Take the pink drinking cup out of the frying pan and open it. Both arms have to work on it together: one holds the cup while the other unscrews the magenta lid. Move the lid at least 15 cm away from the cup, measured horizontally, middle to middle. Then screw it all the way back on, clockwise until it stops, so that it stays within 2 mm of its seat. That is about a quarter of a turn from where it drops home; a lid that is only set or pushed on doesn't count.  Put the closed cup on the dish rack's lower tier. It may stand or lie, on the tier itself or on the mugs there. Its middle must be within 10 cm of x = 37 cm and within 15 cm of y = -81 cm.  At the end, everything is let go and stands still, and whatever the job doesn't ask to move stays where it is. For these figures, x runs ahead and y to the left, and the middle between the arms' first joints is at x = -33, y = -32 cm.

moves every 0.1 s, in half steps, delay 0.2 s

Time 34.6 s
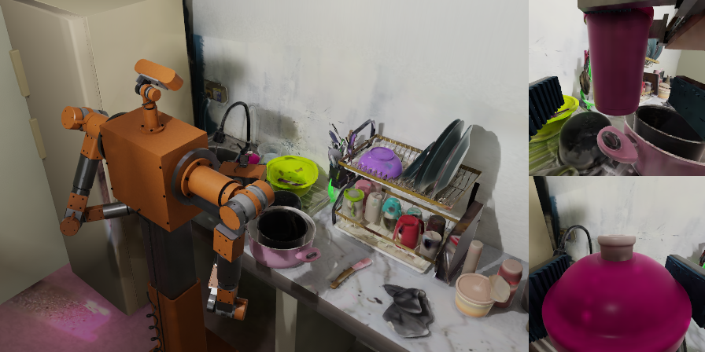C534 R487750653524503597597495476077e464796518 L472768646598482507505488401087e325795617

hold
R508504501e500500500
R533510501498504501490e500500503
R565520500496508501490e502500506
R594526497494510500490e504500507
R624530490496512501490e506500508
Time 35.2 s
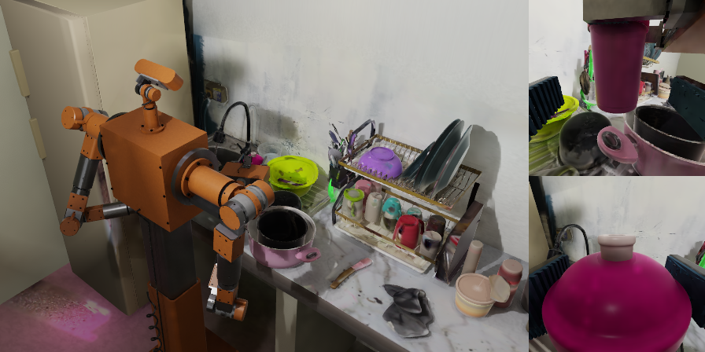C534 R496753652528505596596495472077e464795518 L472768646598482507505488401087e325795617

R648532478497516503490e508500509
R664532462497520503490e509500511
R674528446500522503490e512500511
R680524428503524503490e513500510
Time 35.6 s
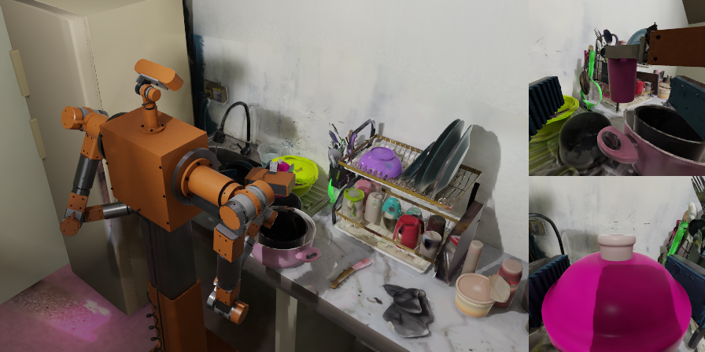C534 R528760646539507592592496461077e465795520 L472768646598482507505488401087e325795617

R680522412504526502490e513500510
R669516400506526500490e515500508
R654512392507526499490e514500507
R632510392507524499490e512500505
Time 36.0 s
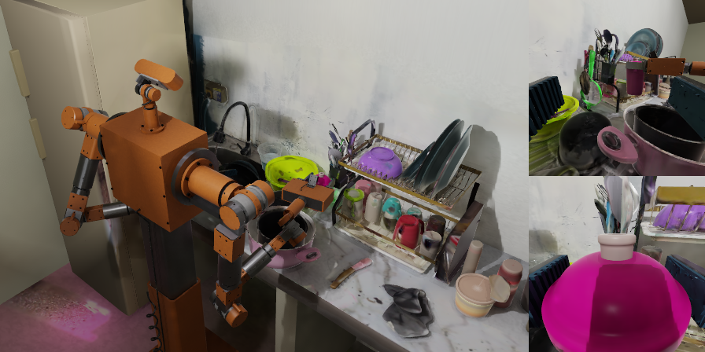C534 R564763627555504583583498445076e468796522 L472768646598482507505488401087e325795617

R607508403504520499490e511500504
R578504425504516499490e508500504
R545502454504510499490e504500502
R514502483e500500500
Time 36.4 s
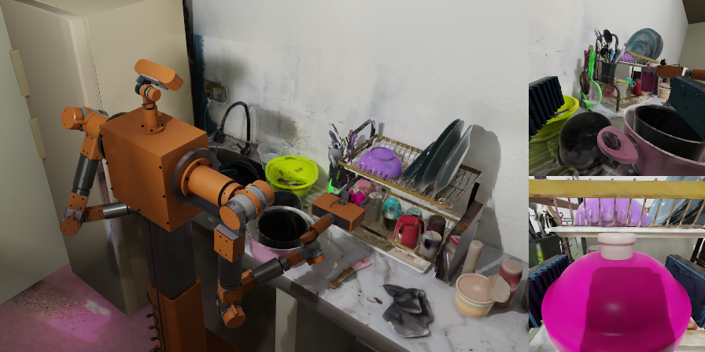C534 R583764610566501575575500434076e470796523 L472768646598482507505488401087e325795617

R502500496
hold
hold
hold
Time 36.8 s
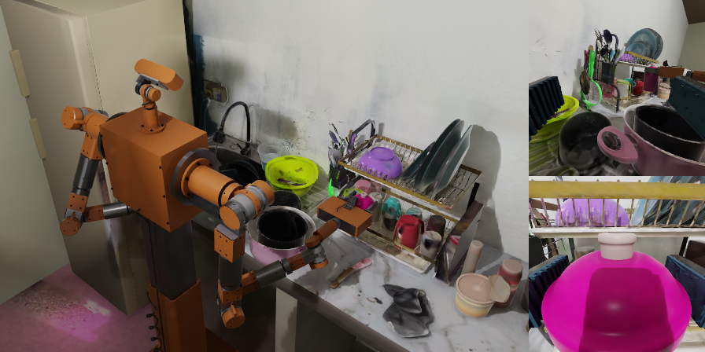C534 R585765608567500575575500433076e471796523 L472768646598482507505488401087e325795617

R506510508
R512518514
R513520515500500497490
R509514511
R509514514
R513514515
